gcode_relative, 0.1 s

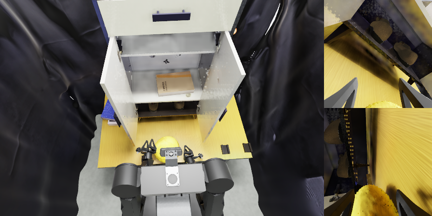R 282 -144 61, 96 19 -23, -22 -4 -97, 56. L 327 128 153, 99 -11 0, -8 -72 69, 55. Camera -107 35 1449, 48 -1 -88, -5 -100 -2

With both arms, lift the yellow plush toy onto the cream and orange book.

T1 G91 G1 X0.0 Y0.0 Z0.0 A0.0 B0.0 C0.0 S56.1
T2 G91 G1 X-6.1 Y2.6 Z-11.1 A-6.6 B2.3 C0.5 S56.0
